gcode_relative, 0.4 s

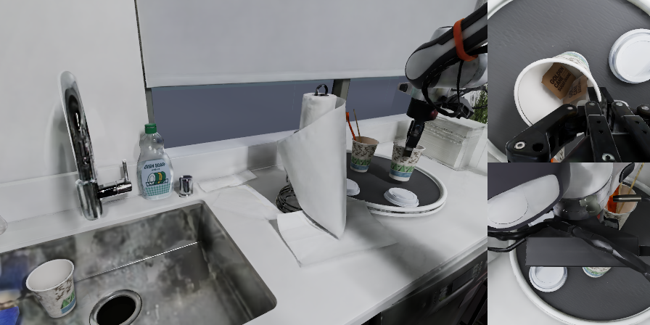R 644 -197 145, 9 -5 -99, -60 80 -10, 6. Camera 123 563 437, 84 -35 -41, -37 -93 3

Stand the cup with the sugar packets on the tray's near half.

G91 G1 X-0.5 Y0.1 Z-13.1 A0.4 B0.0 C0.0 S0.5
